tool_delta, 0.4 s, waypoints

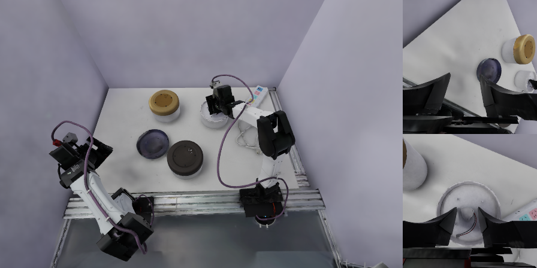R 83 757 627, -32 61 72, 91 -1 42, 56. L -423 695 303, -26 65 71, 68 -40 61, 78. Camera 857, 1 86 51, 100 -2 0

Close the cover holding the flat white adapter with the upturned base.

R509500494501501500499 L500500500500500500501
